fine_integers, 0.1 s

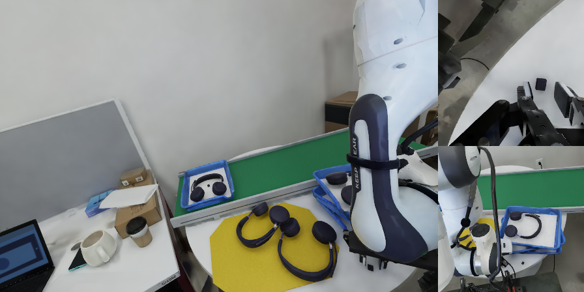R 298 -45 29, 0 0 -100, 72 70 0, 32. Camera 58 315 599, 90 -17 -40, -28 -93 -24
29839,-4490,2871,-12255,-28920,-48,3225

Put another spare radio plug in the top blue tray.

29885,-4320,1578,-12258,-28893,-43,3156
